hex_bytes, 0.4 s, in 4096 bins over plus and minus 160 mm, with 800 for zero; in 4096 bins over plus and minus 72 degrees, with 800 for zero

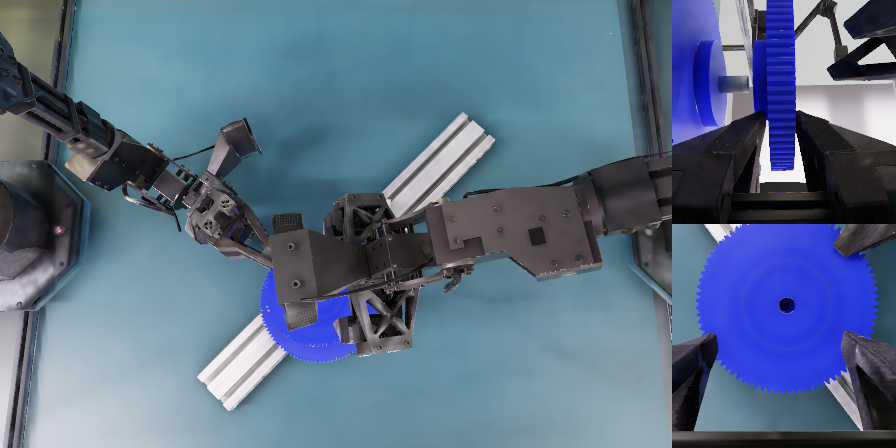R -17 630 79, -45 89 -8, -16 1 99, 69. L -87 684 117, 81 -1 -58, -1 -100 0, 14. Camera 787, -3 97 23, 100 3 0

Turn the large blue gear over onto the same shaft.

8008008008008008000BB7F67CD7F68138007F0FFF
